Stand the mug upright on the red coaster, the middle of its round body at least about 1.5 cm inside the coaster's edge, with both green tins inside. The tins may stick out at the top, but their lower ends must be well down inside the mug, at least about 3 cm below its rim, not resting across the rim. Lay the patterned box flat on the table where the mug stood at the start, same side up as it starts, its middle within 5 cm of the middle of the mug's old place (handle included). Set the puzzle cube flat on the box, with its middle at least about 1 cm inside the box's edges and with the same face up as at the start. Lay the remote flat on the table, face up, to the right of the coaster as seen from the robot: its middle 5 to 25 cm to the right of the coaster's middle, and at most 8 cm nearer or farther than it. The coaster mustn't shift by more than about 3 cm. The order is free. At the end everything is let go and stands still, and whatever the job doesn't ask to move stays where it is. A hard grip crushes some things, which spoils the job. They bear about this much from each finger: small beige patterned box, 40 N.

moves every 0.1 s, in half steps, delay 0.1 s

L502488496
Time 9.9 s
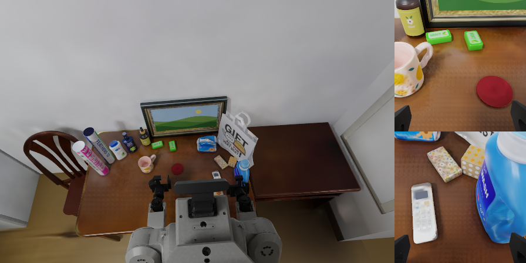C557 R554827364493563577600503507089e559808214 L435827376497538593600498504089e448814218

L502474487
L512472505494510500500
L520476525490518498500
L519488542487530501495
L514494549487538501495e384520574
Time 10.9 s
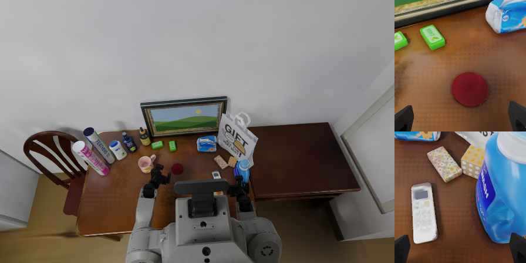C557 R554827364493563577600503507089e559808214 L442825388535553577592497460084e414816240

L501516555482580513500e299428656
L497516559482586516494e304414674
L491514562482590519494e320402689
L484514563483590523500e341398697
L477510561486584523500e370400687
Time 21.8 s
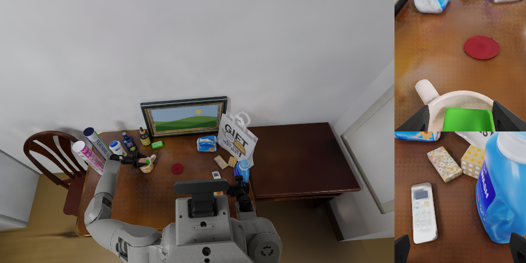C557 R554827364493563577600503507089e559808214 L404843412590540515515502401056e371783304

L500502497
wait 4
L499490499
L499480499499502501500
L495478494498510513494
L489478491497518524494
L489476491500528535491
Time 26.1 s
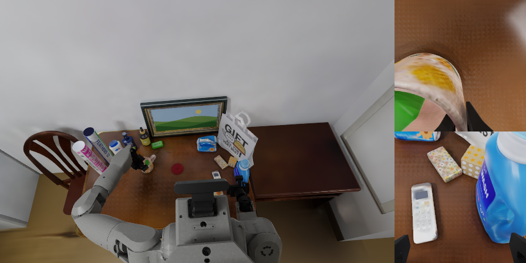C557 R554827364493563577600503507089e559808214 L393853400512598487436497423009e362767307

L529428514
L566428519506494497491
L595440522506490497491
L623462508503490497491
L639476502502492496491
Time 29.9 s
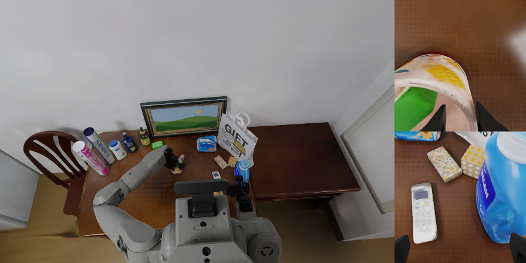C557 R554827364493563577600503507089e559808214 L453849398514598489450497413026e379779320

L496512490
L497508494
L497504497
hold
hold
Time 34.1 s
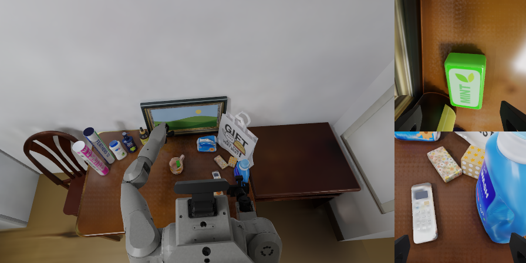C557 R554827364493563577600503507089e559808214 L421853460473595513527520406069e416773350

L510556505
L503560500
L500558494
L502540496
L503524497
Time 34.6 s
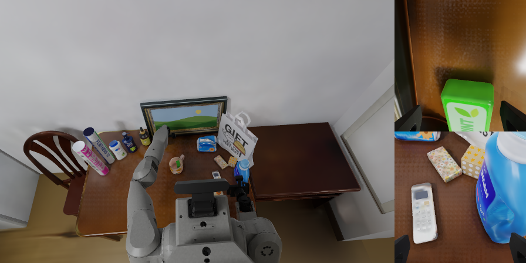C557 R554827364493563577600503507089e559808214 L421864461472595514526521406069e426775352

L503512497500500500464
L502506496500500500464
L499504499500500500476
L495502497500498500485
L495502497500498500485
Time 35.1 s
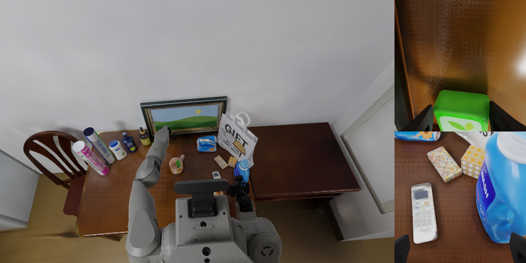C557 R554827364493563577600503507089e559808214 L422865462473595514525522406049e429775352

L495502497499500501485
L496492498
L501480499
L502460496
L497446497501500499490
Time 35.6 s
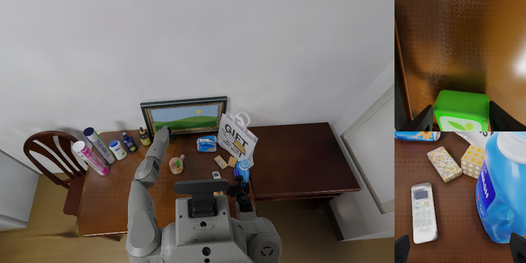C557 R554827364493563577600503507089e559808214 L424863460473595513526520405049e423775351

L501436489505500493490
L507430481506502489490
L514432468508504476490
L519436459512504468490
L524442440512504460490
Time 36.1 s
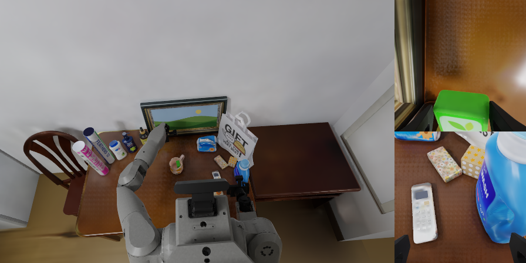C557 R554827364493563577600503507089e559808214 L430844456490597520527522406049e404775342

L528446429512504457490
L533450422511506452490e425544401
L538450417513508451490e439550399
L550450409513508445490e448552391
L556452401512508444490e452550390
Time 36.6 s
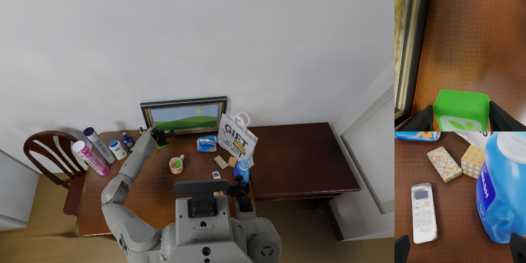C557 R554827364493563577600503507089e559808214 L439830442528591531532521408049e386782324

L538466420508506458490e464538412
L533466422509506459490e471534413
L523480442506504471490
L527484441506504471490
L525486450504504475490
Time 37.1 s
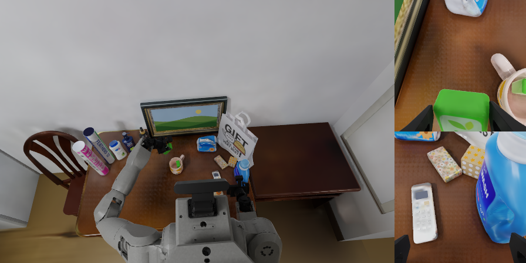C557 R554827364493563577600503507089e559808214 L447821427556575535535517408049e380790306

L532478439504504475490
L524488449502504485490
L529482439504504480490
L524488452504504483490
L524504443501502489490
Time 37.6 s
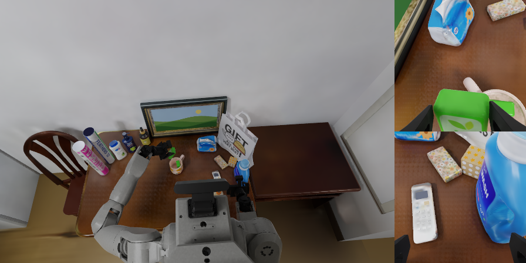C557 R554827364493563577600503507089e559808214 L454815415570561537535515408049e378794295

L526526433499502496490
L521530452
L510536475
L499518499
L497500505
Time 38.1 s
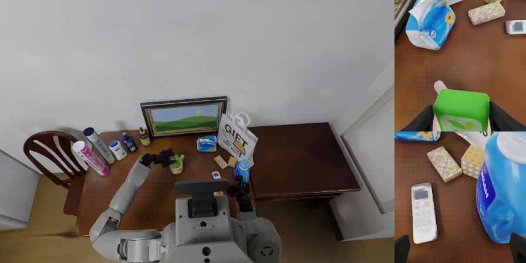C557 R554827364493563577600503507089e559808214 L457822406572560535535513407049e378796287

hold
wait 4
L503506506503500500490
L504514510507502502490
L511530506
L515542502
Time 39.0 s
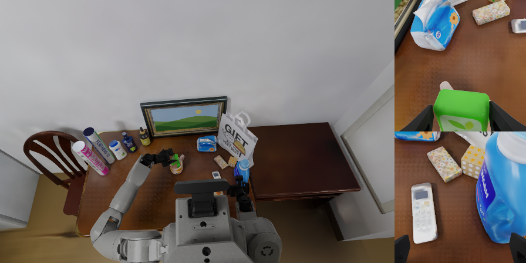C557 R554827364493563577600503507089e559808214 L457823408571559537534517408049e379797287

L510540496499500493490
L502534496501500486490
L488532495501500483490
L483534493501498483490
L485530492501498483490
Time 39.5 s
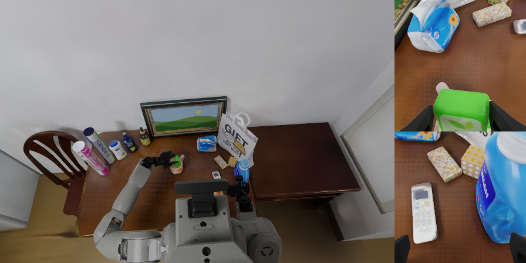C557 R554827364493563577600503507089e559808214 L457831409577551538535516408049e382800284

L488530489501500483490
L486530491501500483490
L485528492501500483490
L488532492501500486490
L492536494499500487490
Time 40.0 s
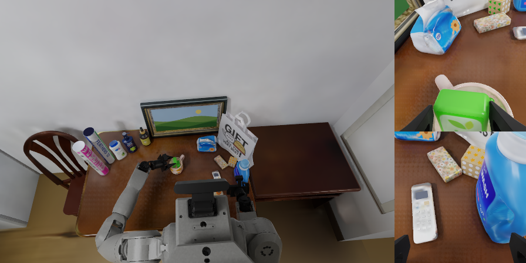C557 R554827364493563577600503507089e559808214 L453836408583538540537514408049e384803281

L497524494499500493514
L500510497500500497508
L503500497500500500506
hold
hold
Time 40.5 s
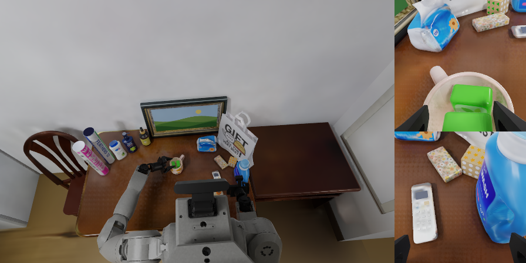C557 R554827364493563577600503507089e559808214 L453840407585536539538512408057e386804280

hold
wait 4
L496488498
L490476495
L503456497500504500500
L516450499498506504500
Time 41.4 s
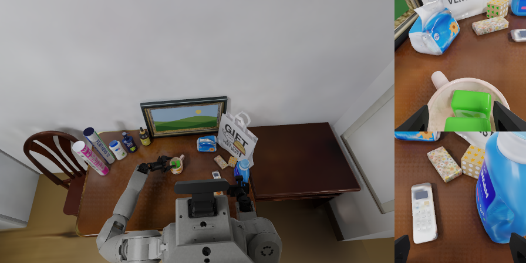C557 R554827364493563577600503507089e559808214 L452836407585536539538512408057e385803282

L552460504499516511505
L577470514499526517505
L582482520499532523507
L557482524502522517505
L548488527502522517500
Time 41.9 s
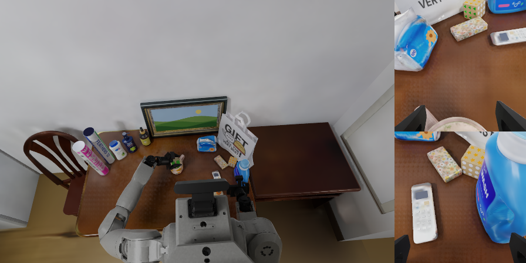C557 R554827364493563577600503507089e559808214 L469830408585549521516514402063e386801293

L536496516499518514500
L549502515499524520505
L546494515502520514505
L557496521502526520500
L544492519502520517500
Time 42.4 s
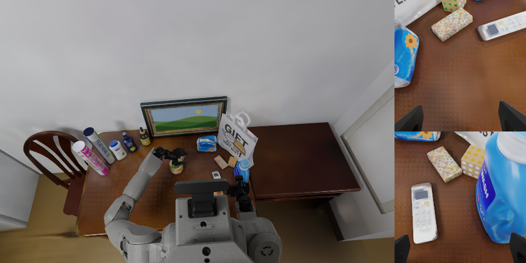C557 R554827364493563577600503507089e559808214 L479832409579561505496513401067e392798308

L555498523504526523500
L547492520503522516500
L563498522505526520500
L547494520505520514500
L567502521506530522508
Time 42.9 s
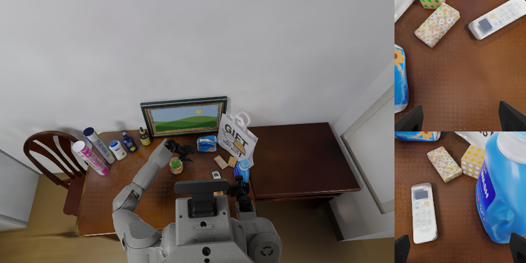C557 R554827364493563577600503507089e559808214 L491834413565575491473512404067e403794324

L589502525506540527508
L606510531509548535508e617456607
L627496537512550532505e635448605
L628498535515552532500e642440598
L626508535515552535500e654434588
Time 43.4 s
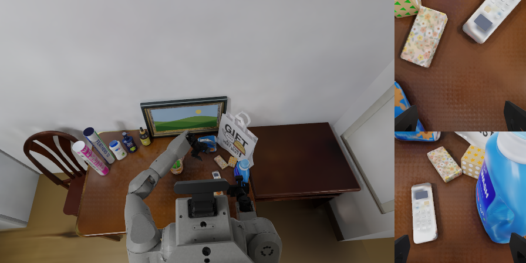C557 R554827364493563577600503507089e559808214 L511837417540589478440507420077e424786342

L627522531517548533500e662438570
L634534530518544532500e675440555
L617558516513534523500e657460531
L597578507510524518500e642476512
L567572499507516510500e602490500
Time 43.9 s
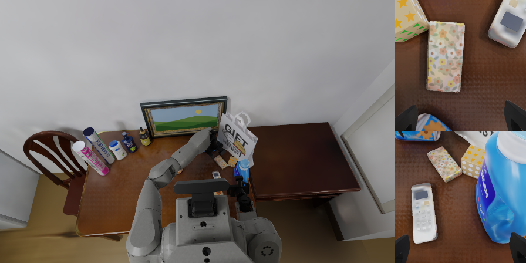C557 R554827364493563577600503507089e559808214 L531846422519596479422501437077e448778352

L539558492503508506500e563498495
L514524495
L494504503
L491500505
L496498504
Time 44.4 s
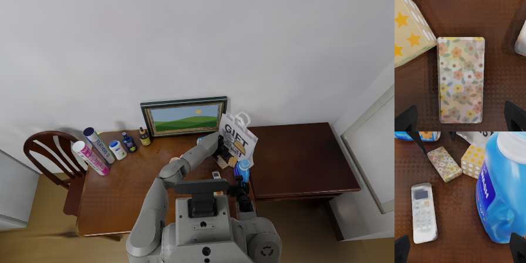C557 R554827364493563577600503507089e559808214 L536854421516597479420500440077e459777352

L497498503
L497500503
hold
hold
hold
hold
